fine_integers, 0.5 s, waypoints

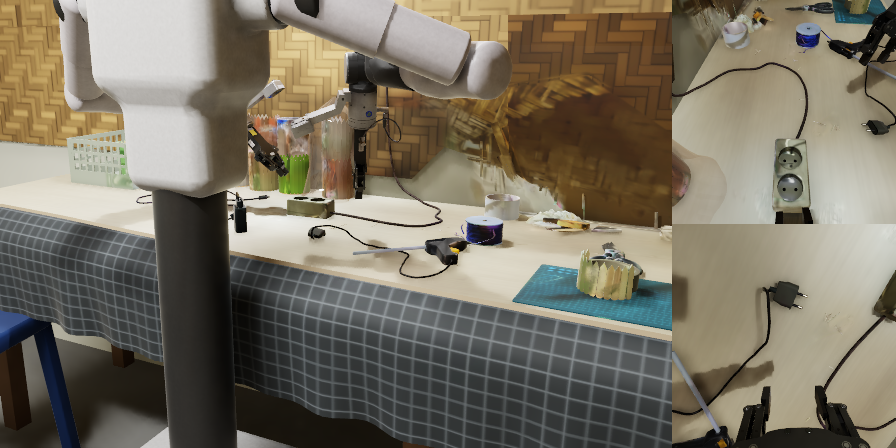R 345 -165 117, 20 11 -97, 85 47 23, 45. L 489 110 105, 8 -71 -70, -99 -10 0, 19. Camera -920 -738 408, 87 43 -26, 44 -90 0
34485,-16465,11722,15261,25880,2984,4517,48923,10966,10508,18607,-16772,7762,1929

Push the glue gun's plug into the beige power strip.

33860,-12089,10581,7321,27423,2505,4488,49083,11075,10532,18652,-16766,7796,1844
